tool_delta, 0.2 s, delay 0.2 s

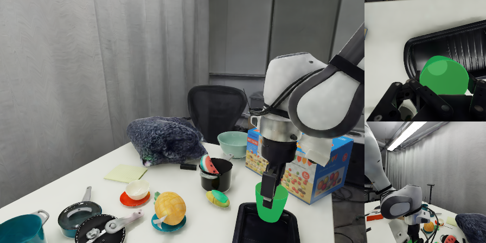R 218 366 473, 0 100 0, -56 0 -83, 77. Camera 479, -1 32 95, 100 2 0

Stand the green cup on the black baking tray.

R497499501500500500460
